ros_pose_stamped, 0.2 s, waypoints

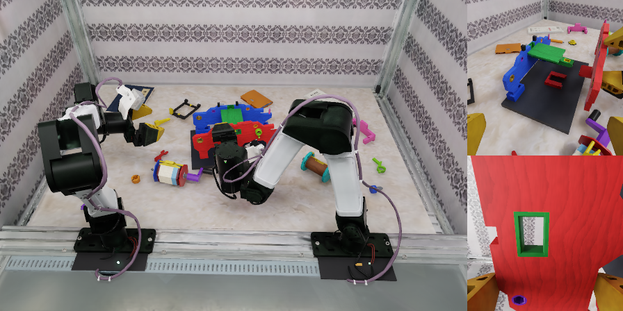R 253 35 145, 99 17 -3, -2 -8 -100, 70. L 268 225 189, 48 -83 -29, -86 -50 0, 92. Camera -534 -14 820, 73 2 -69, 2 -100 0
right_pose: {position: {x: 0.2534, y: 0.0353, z: 0.1448}, orientation: {x: -0.566, y: 0.442, z: -0.468, w: 0.515}}
right_gripper: {position: 0.0696}
left_pose: {position: {x: 0.2684, y: 0.2246, z: 0.1886}, orientation: {x: 0.697, y: -0.401, z: 0.515, w: 0.296}}
left_gripper: {position: 0.0917}

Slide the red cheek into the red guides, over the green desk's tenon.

right_pose: {position: {x: 0.2637, y: 0.0358, z: 0.1408}, orientation: {x: -0.542, y: 0.458, z: -0.467, w: 0.526}}
right_gripper: {position: 0.0280}
left_pose: {position: {x: 0.2683, y: 0.2246, z: 0.1885}, orientation: {x: 0.698, y: -0.401, z: 0.514, w: 0.297}}
left_gripper: {position: 0.0929}
